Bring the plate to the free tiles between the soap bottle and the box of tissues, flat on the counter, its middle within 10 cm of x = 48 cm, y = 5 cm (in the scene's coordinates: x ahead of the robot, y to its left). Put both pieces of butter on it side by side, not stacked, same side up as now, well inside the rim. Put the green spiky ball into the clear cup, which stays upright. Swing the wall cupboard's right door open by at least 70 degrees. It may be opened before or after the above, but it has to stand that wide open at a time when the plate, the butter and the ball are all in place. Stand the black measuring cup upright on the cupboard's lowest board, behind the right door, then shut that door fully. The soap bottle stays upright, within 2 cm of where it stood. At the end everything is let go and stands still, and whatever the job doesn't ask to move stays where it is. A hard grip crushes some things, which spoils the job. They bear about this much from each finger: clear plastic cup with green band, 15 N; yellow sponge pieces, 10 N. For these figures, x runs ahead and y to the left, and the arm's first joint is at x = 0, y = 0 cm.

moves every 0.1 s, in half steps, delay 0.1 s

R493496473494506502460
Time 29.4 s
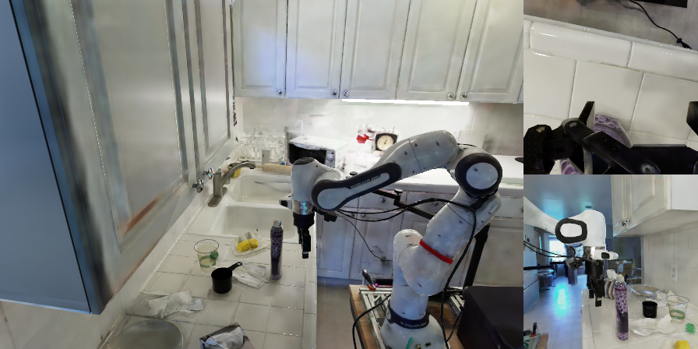C522 R538671494504600499503499400083e646575460

R485494445490512507460
R474490418484518509460
R464488405481520510460
R460488400479522513462
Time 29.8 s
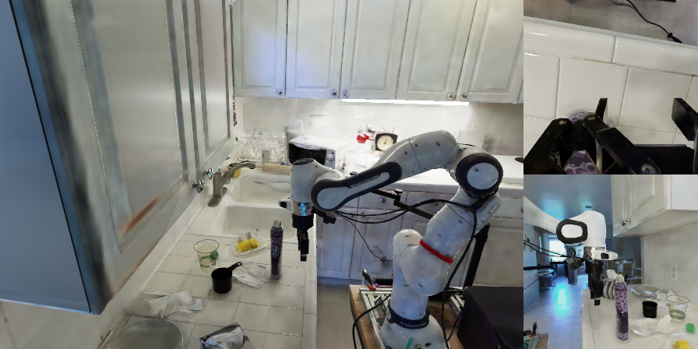C522 R535671486502600493497493400051e646575461

R469488428486518513471
R463490433486520513481
R453492431482522514490
R443492422479522513500
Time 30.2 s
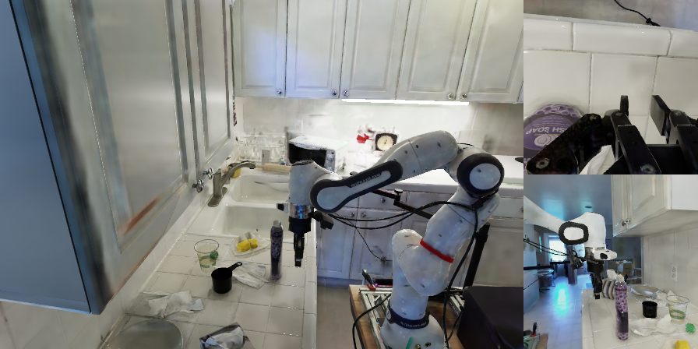C522 R529669475496599485489485402022e646575461

R453496440483518512500
R443498444482518510500
R433500444481520510500
R420500439479522511500
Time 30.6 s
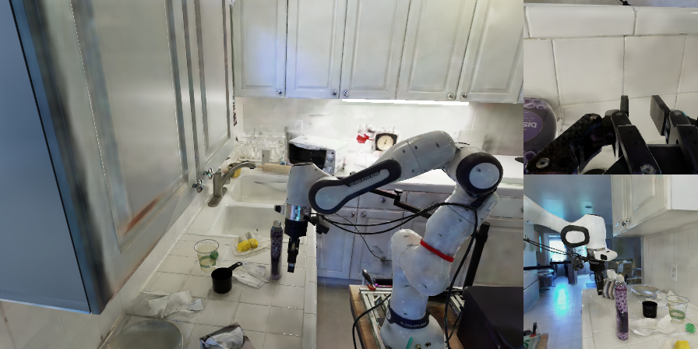C522 R523668467490597478483476404022e644575462

R434500452484518509500
R427500457483518507500
R417498457482520508500
R404496454479522511500
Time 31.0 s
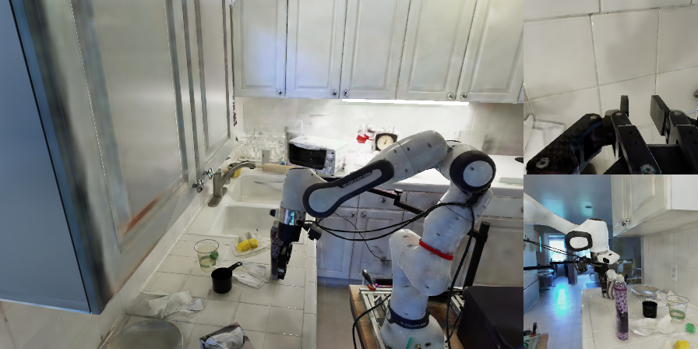C522 R514669460483594470476467409022e639573463

R420498465483518507500
R416500466483518507500
R410500467482520508500
R399498462479522511500
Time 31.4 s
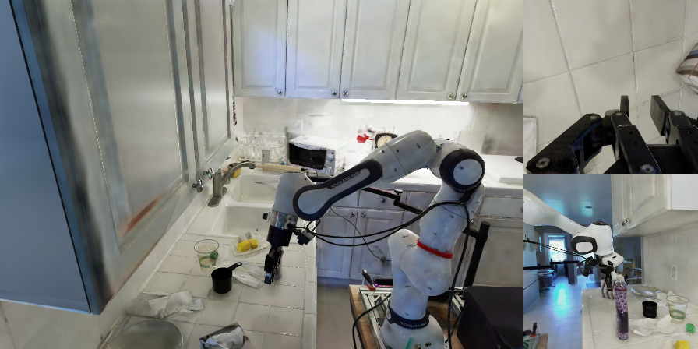C522 R504669454477590464471458414022e631572464

R417500472482516508500
R414502476482516510500
R407502476482518510500
R397502472481520512500
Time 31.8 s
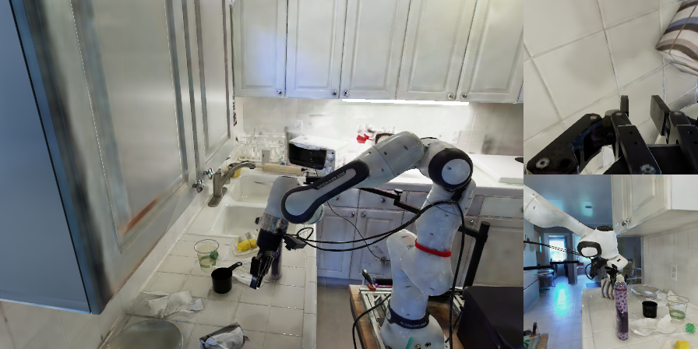C522 R493670449469585458464449422022e623571464

R415502480485514511500
R413506479485514511500
R406504479483518512500
R394504476482520514500
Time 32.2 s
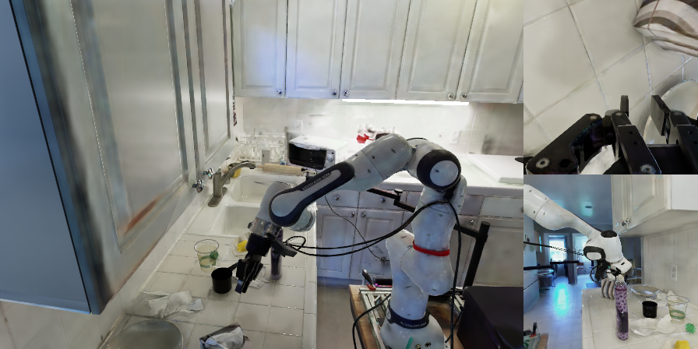C522 R482671444462580454460440430022e614572463

R412504481487516510500
R409506480487518510500
R404506478483520512500
R395504473482524514500
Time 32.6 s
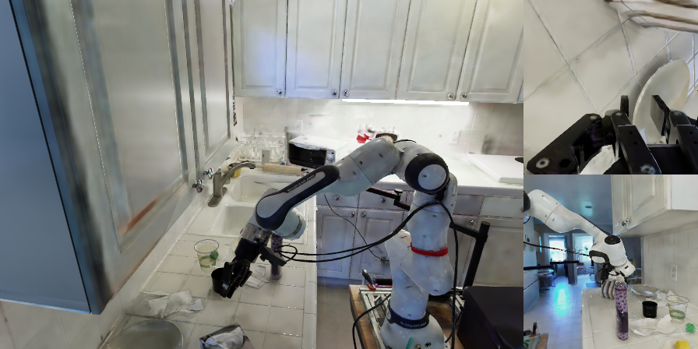C522 R469671440453573451456432442022e604573460

R416504481488518512500
R415506480489518511500
R420504480488518512500
R420502480488518512500
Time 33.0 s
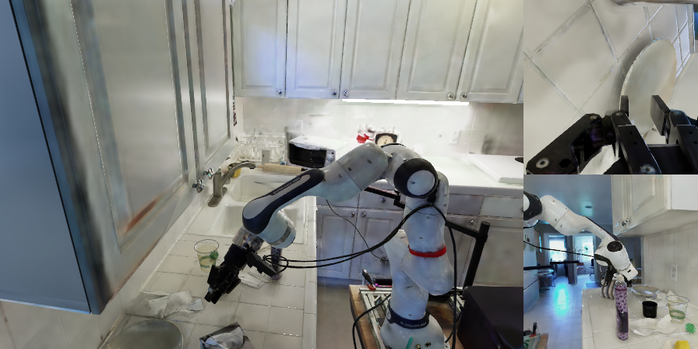C522 R459672437446567450454426451022e596575458

R427502481489518511500
R440502486492514508500
R447500488494512507500
R454498489496510506500
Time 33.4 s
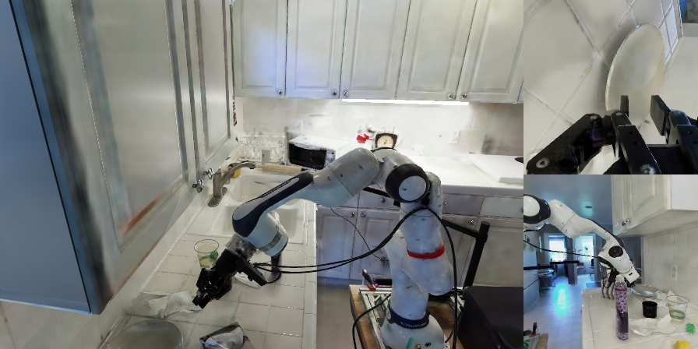C522 R451673434439562450453422460022e590578456

R457498492497510508500
R462498492497510508500
R465498493498510505500
R467498494498508505500
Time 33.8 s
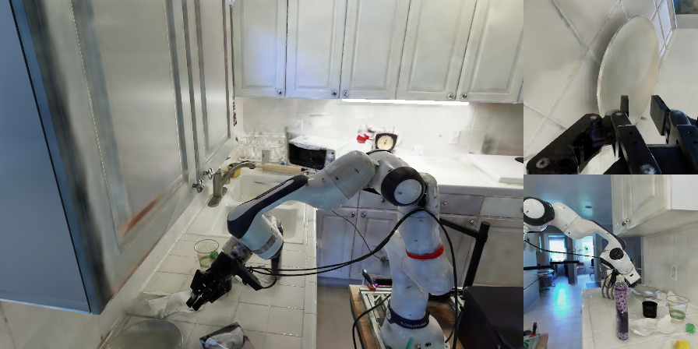C522 R447673432437560451453420463022e587579455

R466498493498508505500
R472498495498508505500
R477498497500506504500
R484496498
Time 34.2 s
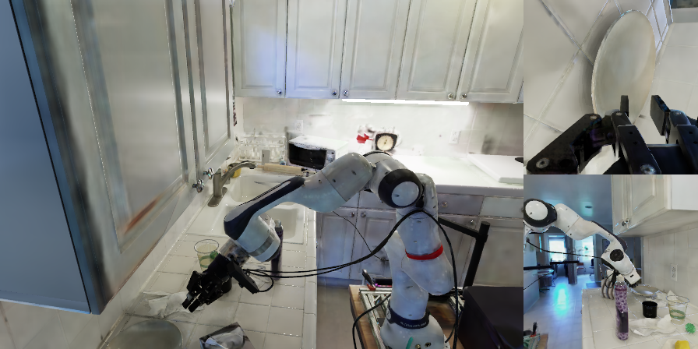C522 R444674431435558451452419467022e585580454

R487496499
R487494501
R489494500
R491496499
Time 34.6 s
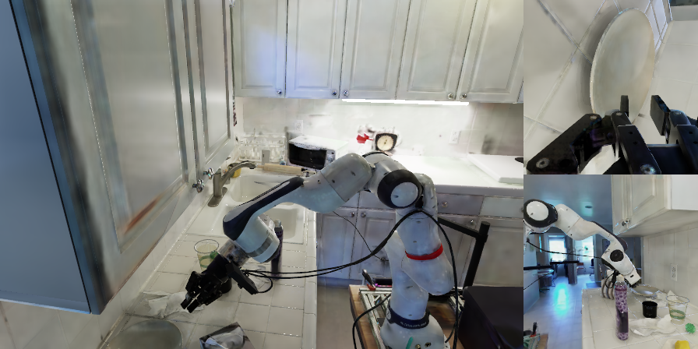C522 R443673431434558452453418467022e584581454

R494498501
hold
hold
hold
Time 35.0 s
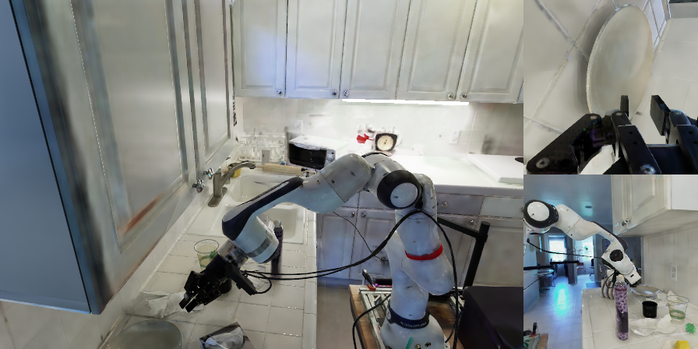C522 R442673431433557453453418467022e584581453

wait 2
R496526502
R490554502
R484582504
R480598504
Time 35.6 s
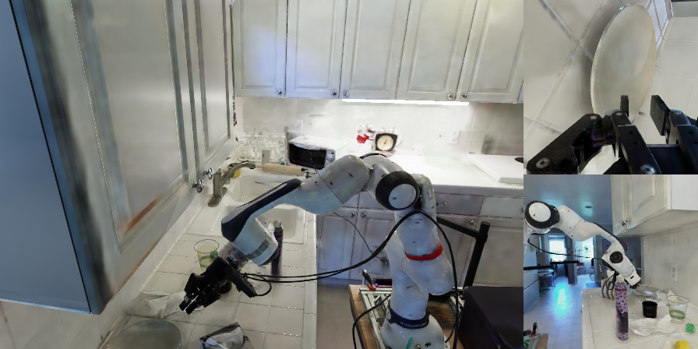C522 R442678431433557453453418467022e581583453

R480578504
R473568498
R467560494
R459546485
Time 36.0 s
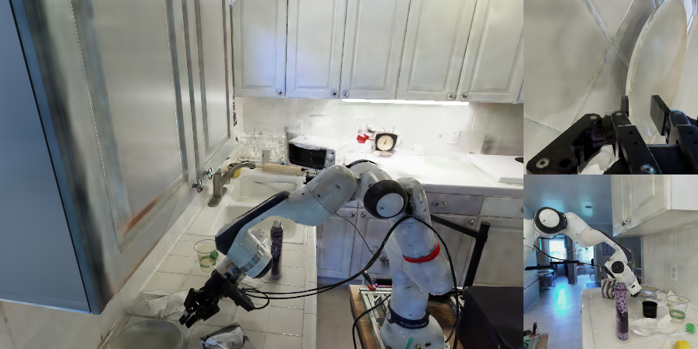C522 R440690432433559455452419466022e575587451

R454540478
R455528476
R457518475
R464512481
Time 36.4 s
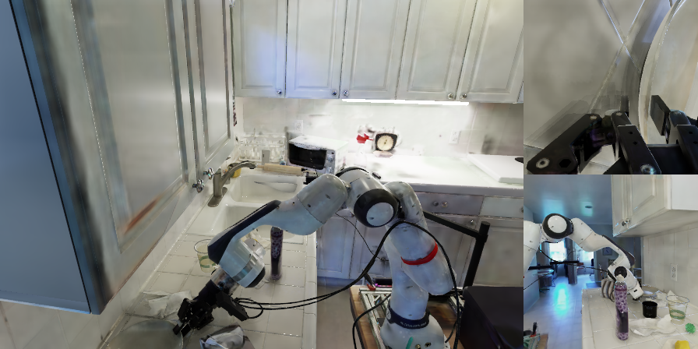C522 R435697429433559454452419466022e569592450

R470506485
R477504488
R485504491
R491504493497500499478
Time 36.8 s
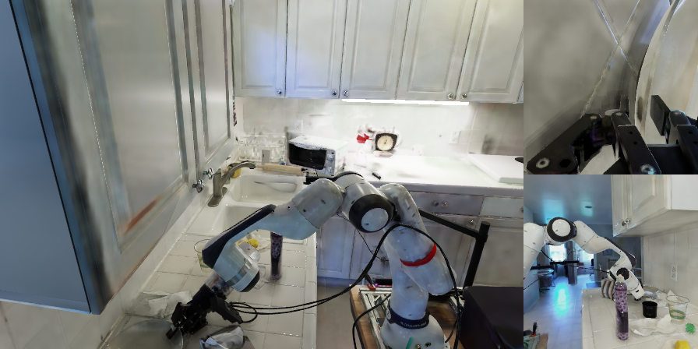C522 R431698427433558454454418466022e566595449

R494504496497500499478
R497504497497500499481
R497500497497500499490
R499500498497500499490
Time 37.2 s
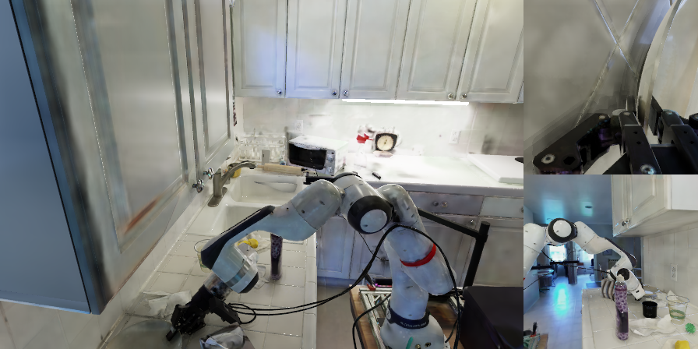C522 R430698427433558454454418466011e565595449

R499502498497498499490
hold
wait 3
R502494499
R502486499
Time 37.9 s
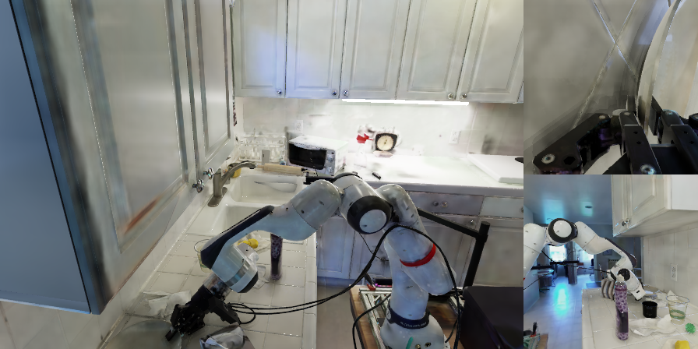C522 R430698427433557453454418467011e565595449

R502472499
R504458498
R512438502
R519420503
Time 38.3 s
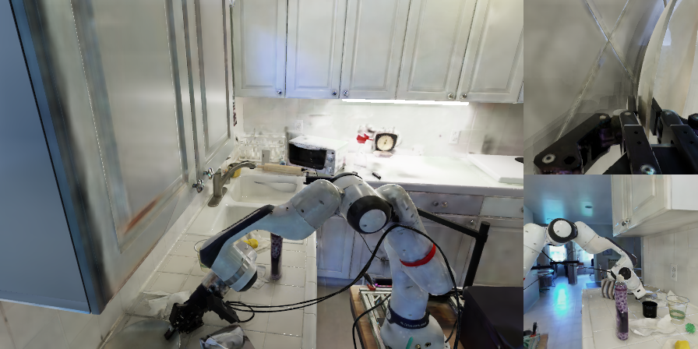C522 R429697426434557452453418467010e565595449

R529406507499502503491
R537392510498502505491
R536404508498502505491
R535422507
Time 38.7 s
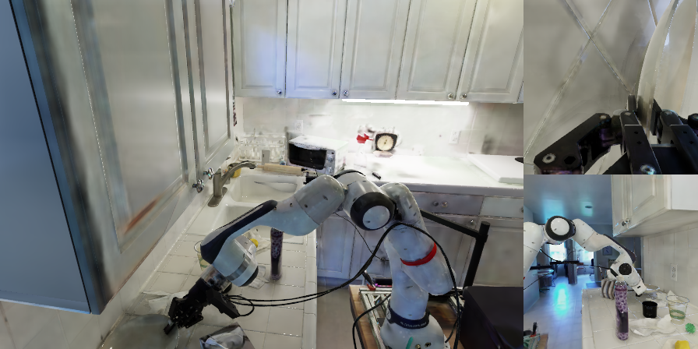C522 R430690427434558452453418466009e568593450

R531442506
R527454506
R522458506
R519458505
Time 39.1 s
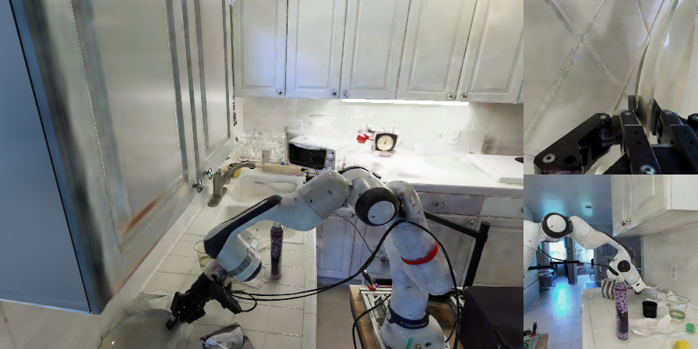C522 R432688427434558452453418467009e571590450

R517456504
R512460502
R509470501
R504484498
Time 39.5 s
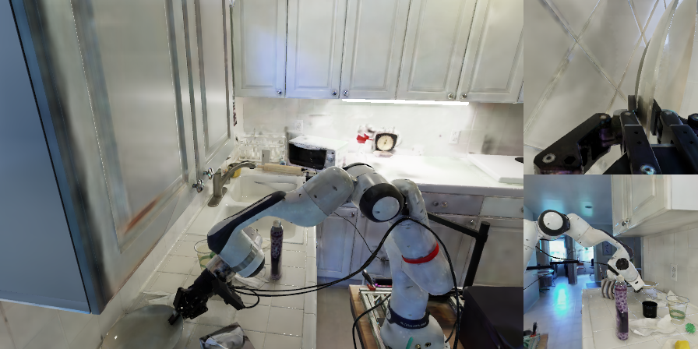C522 R434683428433557452454418467009e573588451

hold
R497508497
R495510498
R493508499
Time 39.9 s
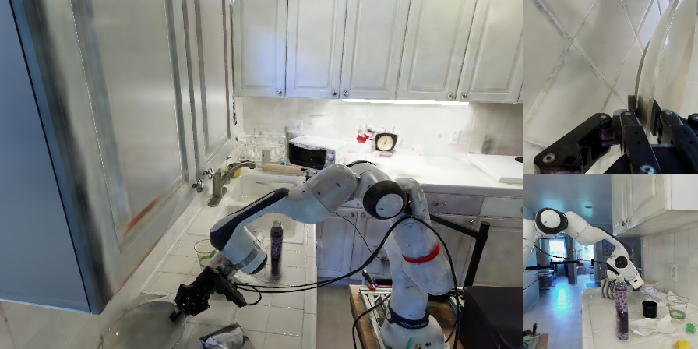C522 R435681428433556452454417467009e575587451

R491506499
R491506499
R491506499
R491504499
R489502500
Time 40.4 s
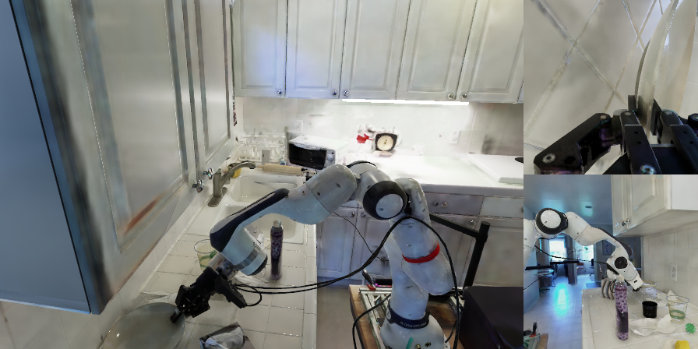C522 R435682427433557452454418467009e574587451

R489498500
R492498501
R494498501
hold
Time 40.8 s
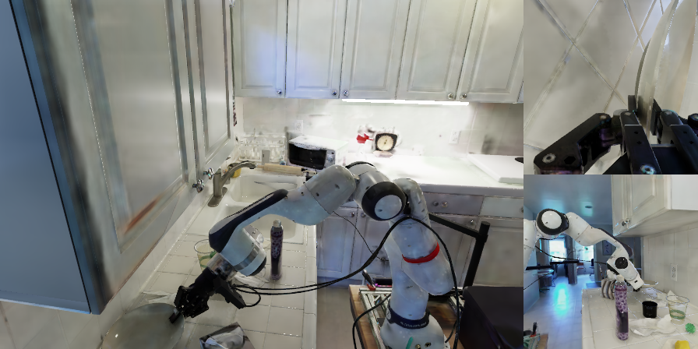C522 R434682427433557452454418467009e574587451

hold
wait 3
R507494506
R513488510498502501491
R524476520500504500491
